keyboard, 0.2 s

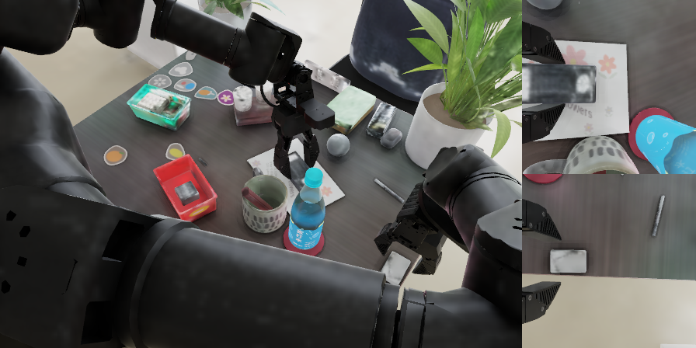R 268 708 343, 10 98 15, 81 0 -59, 56. L 88 765 603, 13 97 -22, -87 0 -49, 53. Camera 790, 0 79 61, 100 0 0

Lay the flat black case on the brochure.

R> z12 L> z19
